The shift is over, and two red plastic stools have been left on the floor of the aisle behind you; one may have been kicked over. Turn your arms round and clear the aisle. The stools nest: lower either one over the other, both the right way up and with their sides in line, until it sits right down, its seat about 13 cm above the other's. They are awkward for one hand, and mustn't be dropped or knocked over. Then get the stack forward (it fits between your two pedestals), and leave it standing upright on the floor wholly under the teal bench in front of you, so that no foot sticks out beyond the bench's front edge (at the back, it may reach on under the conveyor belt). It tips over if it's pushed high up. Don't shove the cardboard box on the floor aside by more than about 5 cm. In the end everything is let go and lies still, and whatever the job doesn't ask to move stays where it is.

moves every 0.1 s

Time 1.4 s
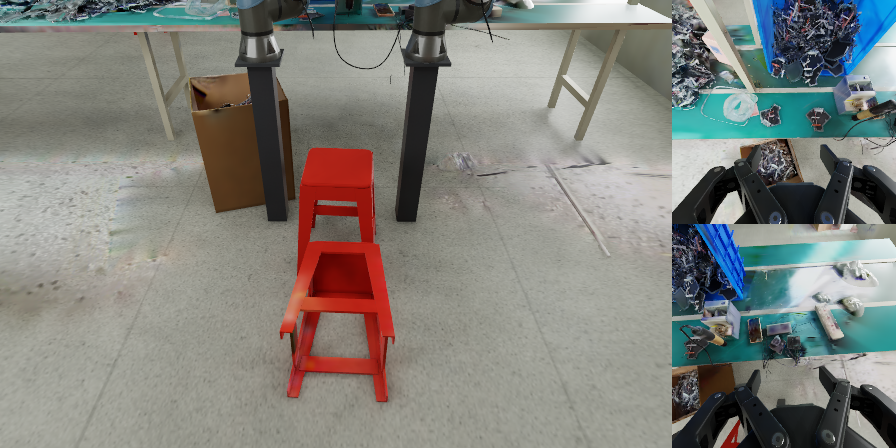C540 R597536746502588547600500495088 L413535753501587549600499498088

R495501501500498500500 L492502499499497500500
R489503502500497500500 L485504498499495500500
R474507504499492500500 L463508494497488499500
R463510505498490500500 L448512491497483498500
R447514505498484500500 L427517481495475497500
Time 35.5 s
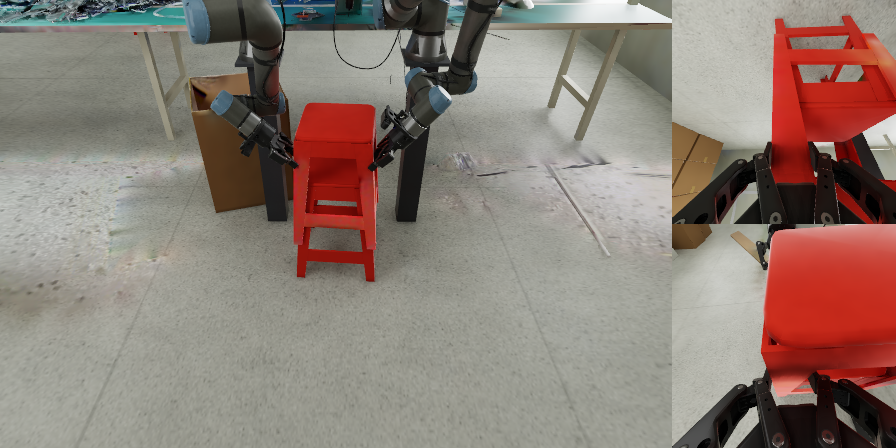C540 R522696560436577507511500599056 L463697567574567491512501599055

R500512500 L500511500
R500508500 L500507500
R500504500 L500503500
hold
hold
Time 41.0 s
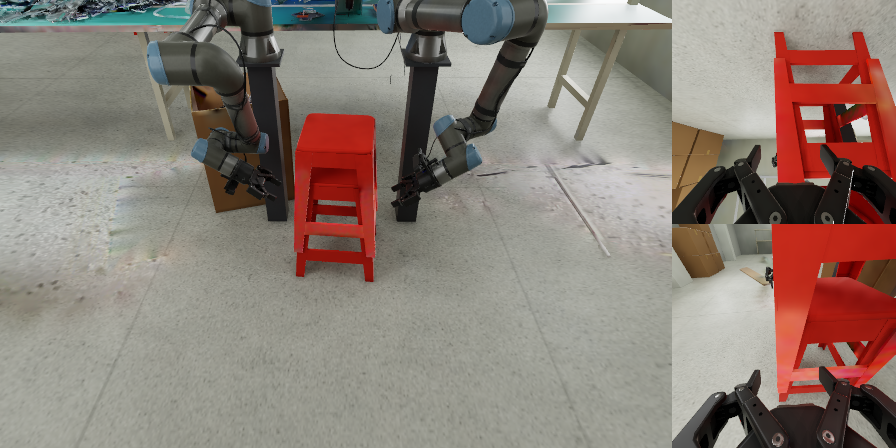C540 R541729556419557510512500599087 L444730568584554491511500599088

R505523503500499506500 L493520503499501496500
R501509503 L497508502
R501504501 L499504501
hold
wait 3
R495503501 L505503500
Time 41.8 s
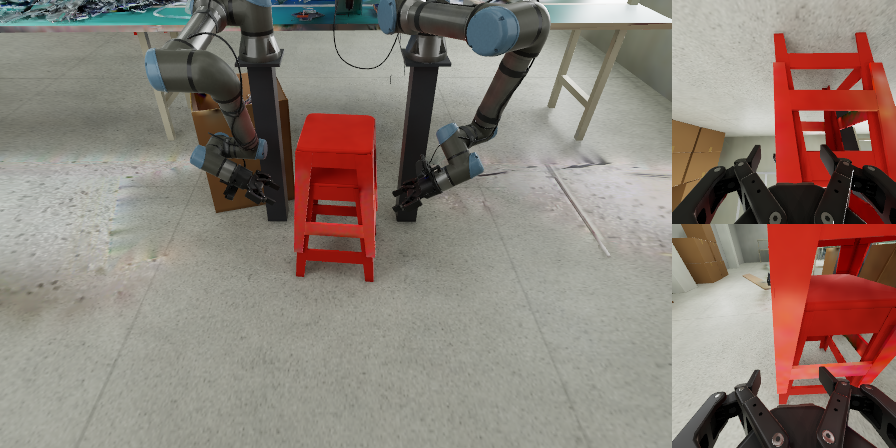C540 R542733557417554509511500599087 L443734569585551490512500599088

R492506501 L509505499
R482513503 L520513498
R475518504 L528518497
R468522505500499500500 L535523497
R467522505 L536522496
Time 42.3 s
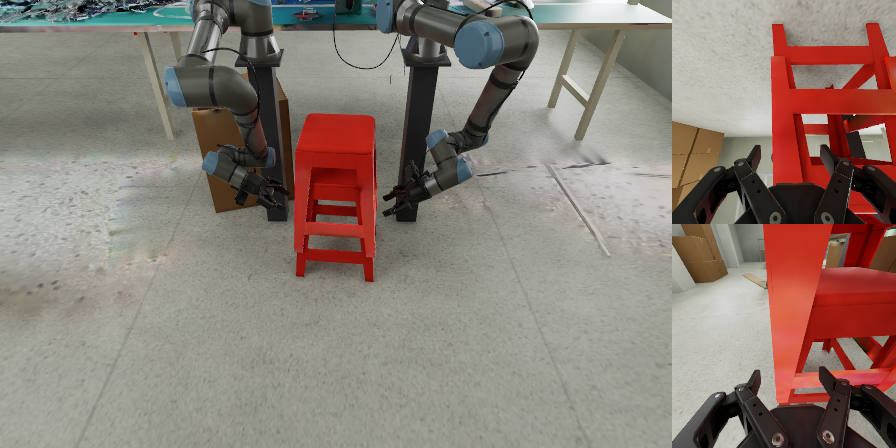C540 R533739558417554509511501599087 L453741568585551490512500599088

R471519505 L532520496
R474517504 L528517497
R483512503 L519511498
R488508502 L513508498
R495503501 L506503499
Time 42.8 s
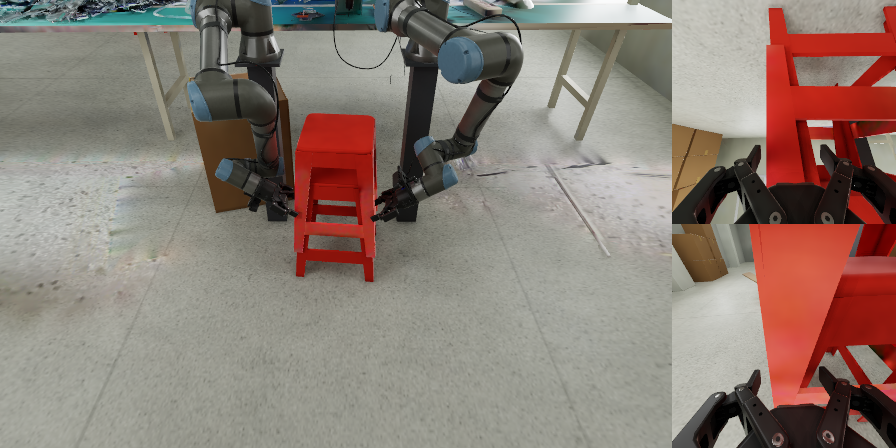C540 R524745559417554509511501599087 L463747567585551490512500599088

R498501501 L503502500
R500501501
hold
hold
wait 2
R500500500500500500460 L500500500500500500460
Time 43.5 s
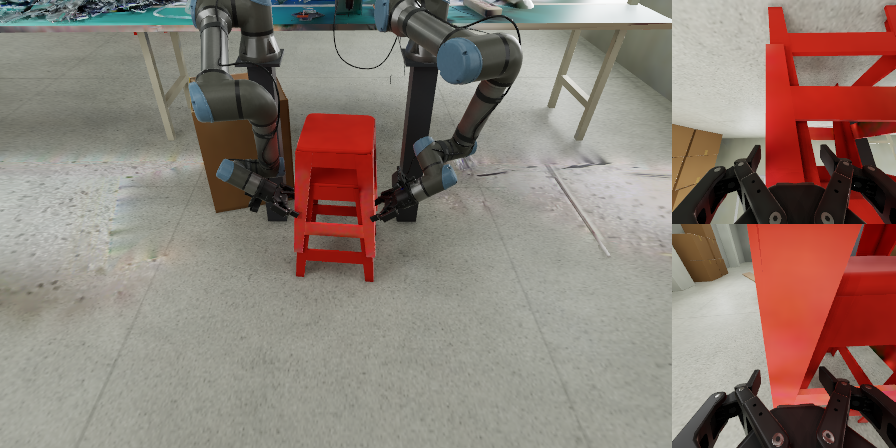C540 R523746559417554509511500599087 L464747567585551490512500599087

R500500500500500500460 L500500500500500500460
R500500500500500500460 L500500500500500500460
R500500499500500500460 L500500500500500500460
R499500500500500500460 L500500500500500500460
R499500500500500500460 L500499500500500500460
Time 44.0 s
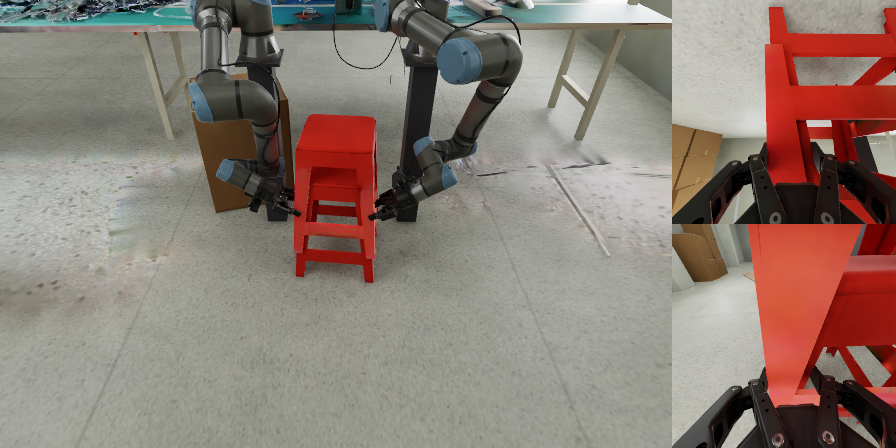C540 R524746559417554509511501599064 L464747567585552490512500599064

R500500500500500500460 L500499500500500500460
hold
R500500500
R499500500
R499500500
R500500499
R500500499
hold
R500500500
R500495500 L500495500
R500491500 L500491500
R500479500 L500479501
R500470500 L501471500
R507475524500498500490 L507475520500498500490
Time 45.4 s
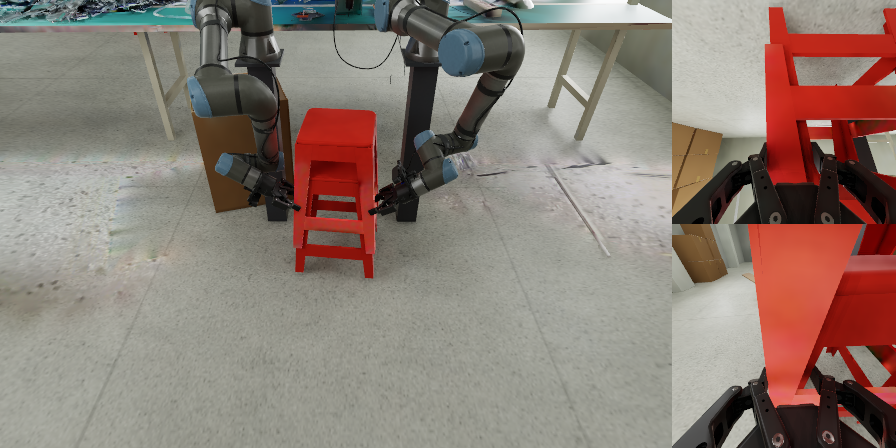C540 R524739560417555509511500599064 L464740568585552490511500599064

R515486546500496500490 L514486539500496500490
R520497565500495500490 L519496556500495500490
R520498566500495500490 L519499557500495500490
R518504560500496500490 L517504552500495500490
R516507554501496500490 L515508547500496500490
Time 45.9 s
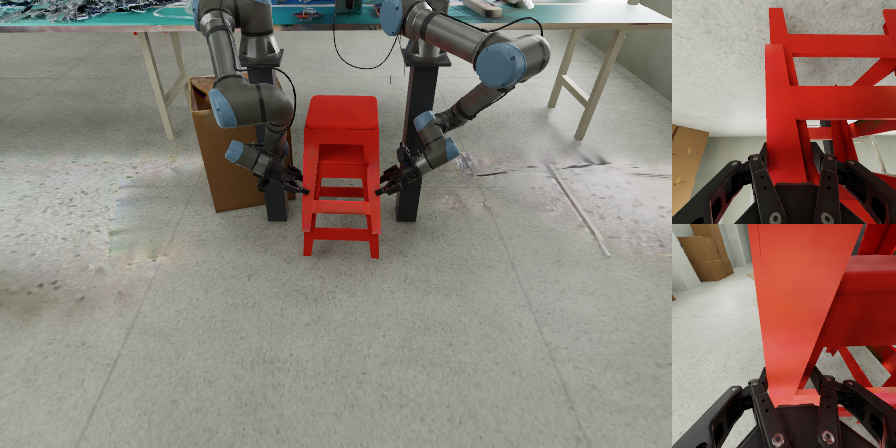C540 R531737587416555503504500600064 L471739591585552496504500600064

R509513532 L509512528
R504514514 L504515513
R500514500 L500514500
R499511500 L500512500
R499507500 L500507500
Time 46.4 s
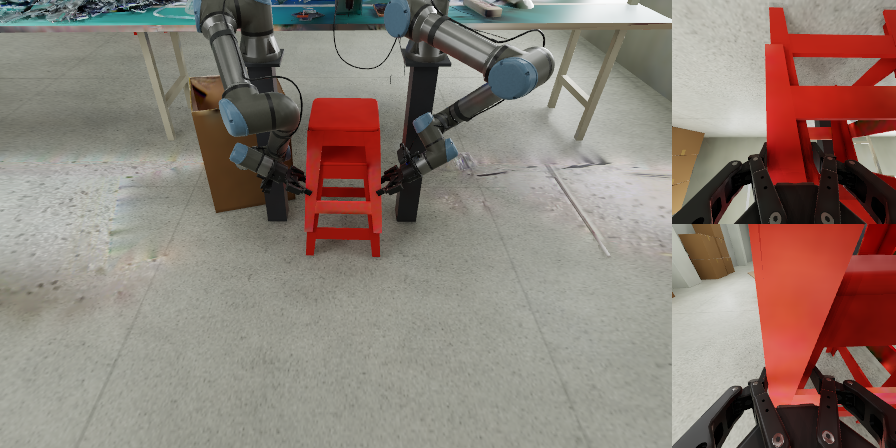C540 R533743593416555502503500600064 L472744596585552497503500600064

R500505500 L500505500
L500502500
hold
hold
hold
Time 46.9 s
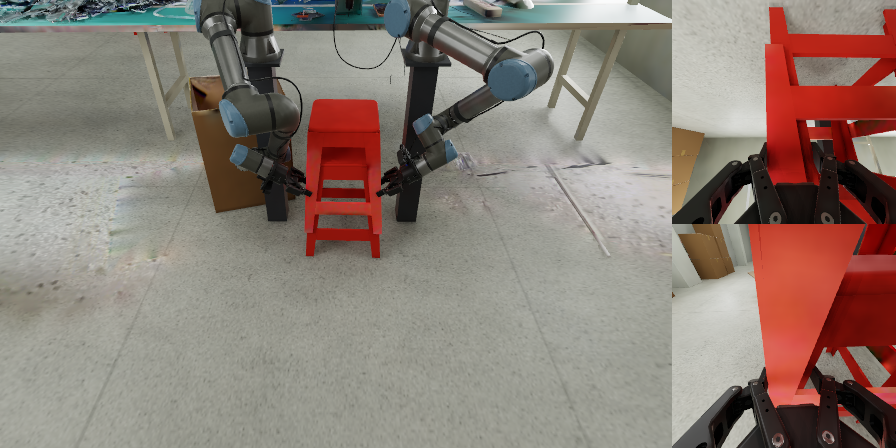C540 R533744593416555502503500600064 L472745596585552497503500600064

R499499500500500500523 L500500500500500500524
R499499500500500500523 L500500500500500500524
R500499500500500500523 L500500500500500500524
R500500500500500500517 L500500500500500500516
hold
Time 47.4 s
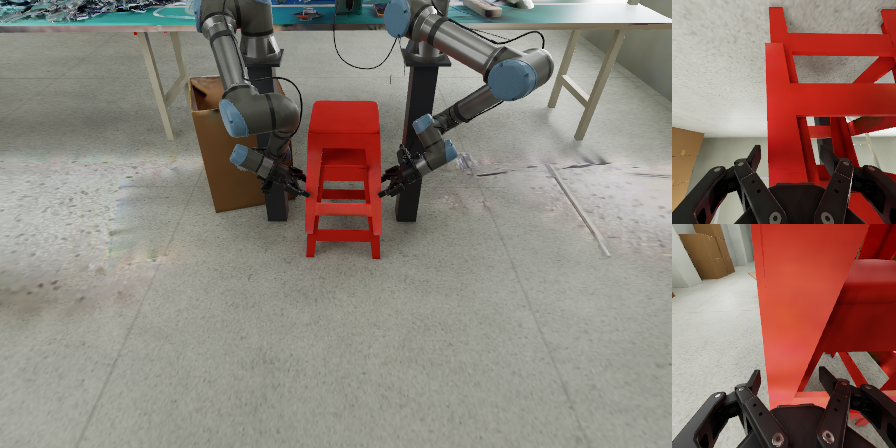C540 R532744593416555502502500600087 L472745596586552497503500600088

hold
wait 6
R504498499 L497498500
R507496499 L494496500
R515490499 L485491500
R520486500 L479487500
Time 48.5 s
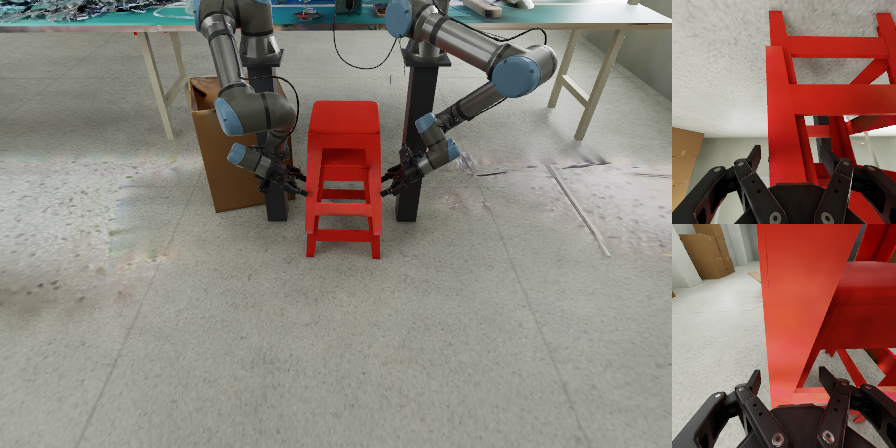C540 R536742593416555502502500600087 L469743596585552497503500600088

R532475495 L472476493
R538467491 L471469486
R545452483502500500500 L471452468499500502500
R546443480505499499500 L473441456499500503500
R542443479510499498500 L468431452498501505500
